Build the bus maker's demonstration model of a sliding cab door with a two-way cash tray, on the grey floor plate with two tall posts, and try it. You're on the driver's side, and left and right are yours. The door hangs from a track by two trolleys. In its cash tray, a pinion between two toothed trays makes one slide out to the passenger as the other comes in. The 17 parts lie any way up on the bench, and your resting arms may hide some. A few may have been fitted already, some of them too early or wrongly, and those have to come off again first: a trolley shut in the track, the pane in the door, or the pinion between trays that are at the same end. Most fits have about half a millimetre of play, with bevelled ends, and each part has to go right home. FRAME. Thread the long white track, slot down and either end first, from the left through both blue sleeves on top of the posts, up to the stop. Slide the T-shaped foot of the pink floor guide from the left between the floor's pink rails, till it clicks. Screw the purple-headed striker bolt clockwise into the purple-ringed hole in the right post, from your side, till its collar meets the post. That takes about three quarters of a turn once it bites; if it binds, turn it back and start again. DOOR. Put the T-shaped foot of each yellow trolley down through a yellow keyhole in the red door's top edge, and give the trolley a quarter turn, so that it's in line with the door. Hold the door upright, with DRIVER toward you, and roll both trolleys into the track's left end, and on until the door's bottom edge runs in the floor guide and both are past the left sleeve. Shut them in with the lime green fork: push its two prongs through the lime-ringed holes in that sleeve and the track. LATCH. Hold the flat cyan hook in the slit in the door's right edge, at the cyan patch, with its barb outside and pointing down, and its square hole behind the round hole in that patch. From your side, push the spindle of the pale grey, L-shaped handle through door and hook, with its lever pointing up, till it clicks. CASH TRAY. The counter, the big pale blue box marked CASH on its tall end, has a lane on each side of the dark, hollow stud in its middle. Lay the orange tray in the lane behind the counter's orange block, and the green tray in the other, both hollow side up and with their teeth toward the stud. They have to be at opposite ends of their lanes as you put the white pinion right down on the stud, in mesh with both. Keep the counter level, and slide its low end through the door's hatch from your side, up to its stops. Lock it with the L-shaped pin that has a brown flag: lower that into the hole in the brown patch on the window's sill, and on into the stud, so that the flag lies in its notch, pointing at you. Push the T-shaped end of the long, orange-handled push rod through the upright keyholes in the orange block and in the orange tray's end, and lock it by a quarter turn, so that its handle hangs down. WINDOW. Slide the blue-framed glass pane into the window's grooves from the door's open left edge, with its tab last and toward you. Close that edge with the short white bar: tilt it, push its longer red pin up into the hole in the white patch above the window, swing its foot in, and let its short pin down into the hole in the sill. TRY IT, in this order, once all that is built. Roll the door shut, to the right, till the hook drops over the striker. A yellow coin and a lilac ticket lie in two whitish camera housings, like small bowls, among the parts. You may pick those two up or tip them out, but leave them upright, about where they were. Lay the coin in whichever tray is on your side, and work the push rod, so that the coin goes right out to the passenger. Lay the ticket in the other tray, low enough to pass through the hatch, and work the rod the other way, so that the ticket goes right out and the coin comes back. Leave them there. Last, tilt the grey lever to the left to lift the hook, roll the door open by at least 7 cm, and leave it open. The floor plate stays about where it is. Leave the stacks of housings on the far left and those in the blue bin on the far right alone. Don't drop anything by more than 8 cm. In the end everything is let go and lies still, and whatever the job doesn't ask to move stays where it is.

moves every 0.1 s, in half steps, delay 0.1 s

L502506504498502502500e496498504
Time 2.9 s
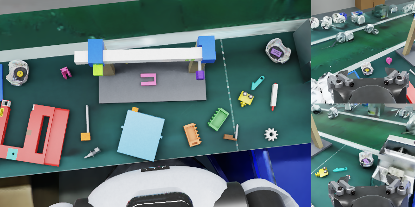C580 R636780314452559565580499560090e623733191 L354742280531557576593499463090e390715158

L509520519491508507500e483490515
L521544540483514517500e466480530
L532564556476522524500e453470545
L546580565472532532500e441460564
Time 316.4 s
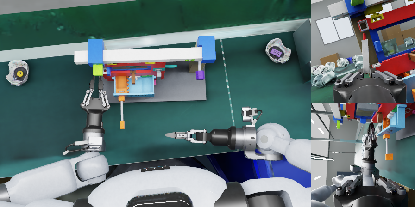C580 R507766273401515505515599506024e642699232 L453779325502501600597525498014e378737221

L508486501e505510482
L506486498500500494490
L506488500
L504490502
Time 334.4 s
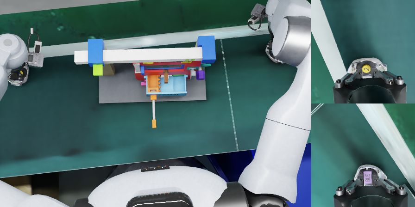C580 R608816352522597487547501588018e578670309 L378815331474597502492500400020e373712247

R498450496500496500490 L504450500500502500490
R497440488500492500490 L510438497502506500490
R492440475500482498490 L531436488504516500490
R491446463500474496490 L548444477506526498490e480460465
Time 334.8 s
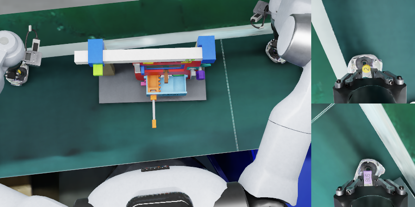C580 R608805351524597490541499591018e577660306 L380804329474596503488500401020e371708243

R482458445500464496490e502426464 L577458465508538495490e477462450
R480462436500458496490e507426458 L592470452509546491490
R469470430500458500490 L608480449509550487490
R471472434500458498490 L610484451509550485490
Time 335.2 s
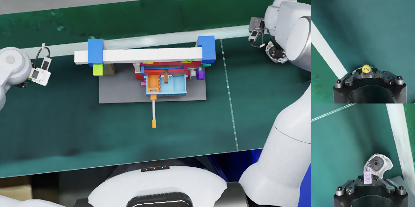C580 R605797343528596498517497599018e577647300 L395798323481597515463507407020e367702235

R471476434500458496490 L611488456509548487490
R466480438500460496490e500454464 L613488460511544487490
R462484439500460496490e508462466 L617488466511542489490
R454488445500460498490 L614488468511540493490
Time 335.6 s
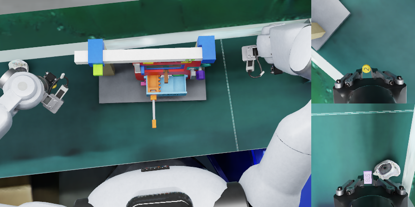C580 R599792331531595510482495598018e574636292 L420794315499596527434520427020e366700227

R448492444500462498490 L618484474512538499490
R447494448502462496490e499480482 L620482478512536503490
R447500452500460496490e509490487 L621478484511532509490
R445504456500460500490 L619476488513530515490e528552584
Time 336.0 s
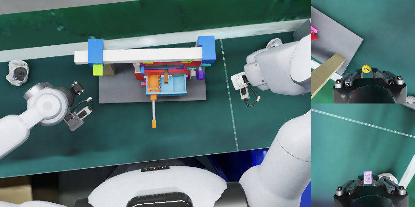C580 R589790322529593520455495589018e572632289 L442791312503594535418522447020e368704235

R450508468500462498490 L623474494513532517490e543558607
R454510473500462496490 L624474499511530517490
R457514483502460496490e495514516 L620476506509530519490
R461518485500460496490e503520518 L619480512507530519490
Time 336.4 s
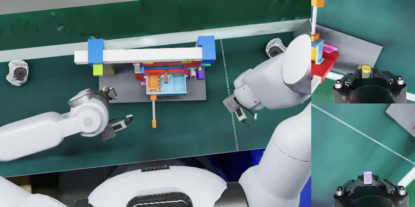C580 R580792318525592530431495572018e569633290 L466785311499591542406513468020e380711258

R462524495500462498490 L615488522505528518490e606480644
R466528504502462498490 L614492526503528516490e615438640
R473530510502462496490 L606496533503530516490
R477532510500460494490e492536530 L606502535501530512490
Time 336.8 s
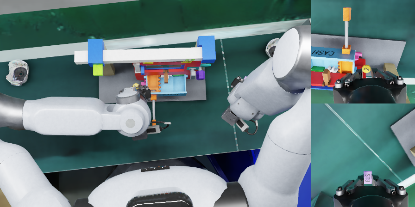C580 R573797318516591537414495550018e567638295 L490783315497590544401503489020e399708283

R481528517502464494490e504532524 L563506520500516506490e565462549
R481524517502472498490 L519502511e526448526
R485518513502480500490 L495500508
R495510510502488498490
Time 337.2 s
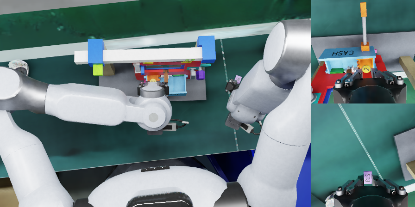C580 R569801321510591541405496530018e566643299 L498784318498590544400500496020e410702291

R500506506e520508501 Le506470506
R500502506e524502498 Le506470506
R498500504 L498498504
R498500504
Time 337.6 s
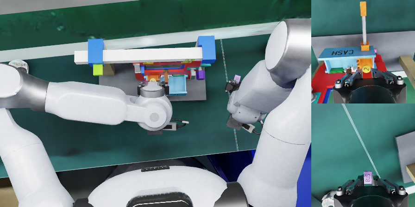C580 R569802321510590542404497528018e567644300 L498784318498590544400500496020e411699292

R498500504
R498500504
hold
hold
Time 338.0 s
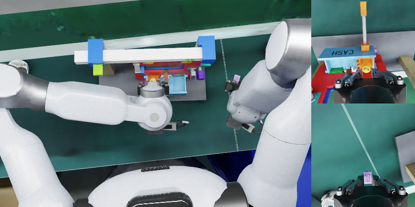C580 R569802322510590542404497528018e567644300 L498784318498590544400500496020e411699292

hold
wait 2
L500506504
L499512508
L497516510e510466507
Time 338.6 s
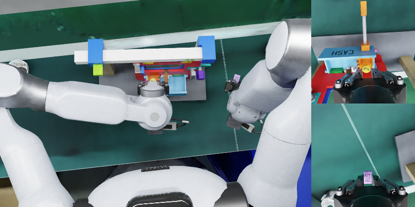C580 R569802322510590542404497528018e567644300 L498785319498590544400500496020e411697293

L497518510e513454509
L493508512
L496508506
L500510502e512474505
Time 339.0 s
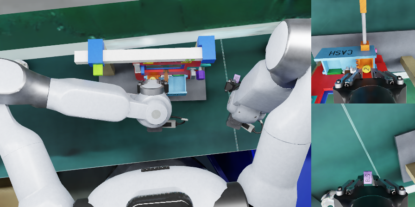C580 R569802322510590542404497528018e567644300 L498788320498590544400500496020e413692294

L500512502498500500490e514468507
L495510508
L497510508
L500508504
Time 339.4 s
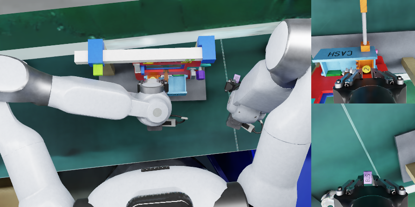C580 R569802322510590542404497528019e567644300 L498790321498590543400500496020e415689295

L500504502e508484503
Le508482503
L498500502502500500514
hold
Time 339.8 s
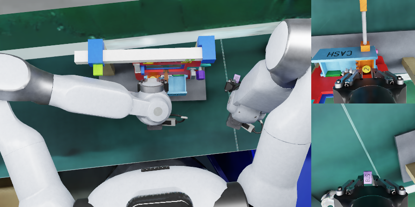C580 R569802322510590542404497528019e567644300 L498790321498590544400500496021e416687295

hold
L500500498498502500496
hold
hold
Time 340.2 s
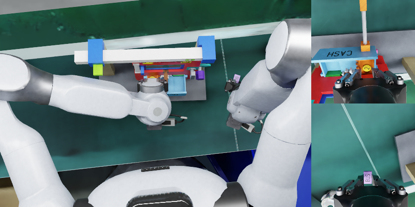C580 R569802322510590542404497528019e567644300 L498791321499590543400500496024e415687295

hold
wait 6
L500486494
L501474488
L504456478501500490500
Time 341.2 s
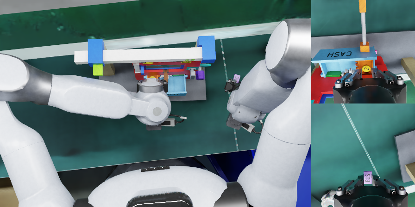C580 R569802322510590542404497528019e567644300 L498788320498590543400500497023e412685293

L502446472499498480500e450464470
L500446468497498464520e400480437
L500450472495500452520
L493466463494498445514
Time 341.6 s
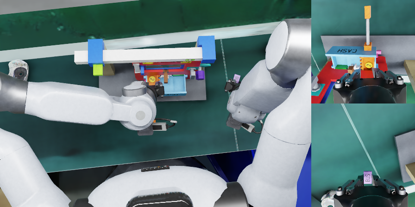C580 R569802322510590542404497528019e567644300 L498778314520589541403524496039e397684281

L493474459494498441500
L489492449496496442500
L484508445498494444500
L483524433500494448500
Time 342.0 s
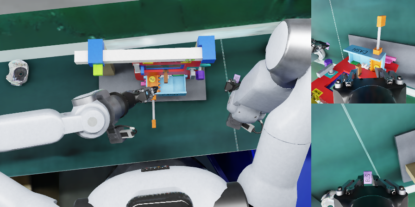C580 R569802322510590542404497528019e567644300 L498774308552575541419559495042e375691256

L481530432501492450500
L483534431501494452500
L478538436503492454500
L476546442507492458500
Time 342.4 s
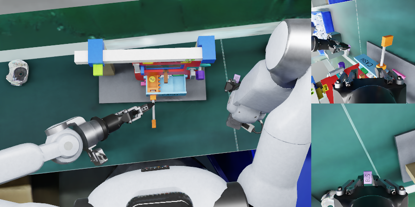C580 R569802322510590542404497528019e567644300 L496776295577545546451587496042e366699232

L478554442507492460500
L480568448509494463500e513566519
L483580453510496465500e524590536
L484578465508498470500
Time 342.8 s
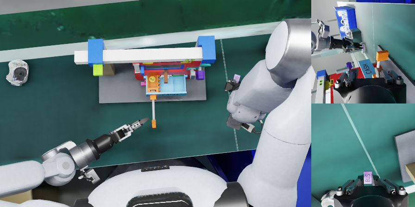C580 R569802322510590542404497528019e567644300 L493785285584515552480598503042e368709231

L488570473508498476500
L491548485507498486500
L495534488502498494500
L496514498
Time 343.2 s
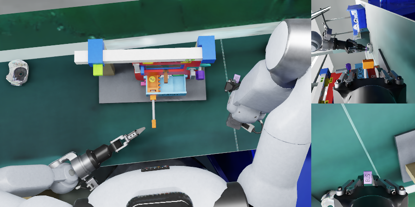C580 R569802322510590542404497528019e567644300 L491794281584503553493599507042e372721236

L500508500
hold
hold
hold
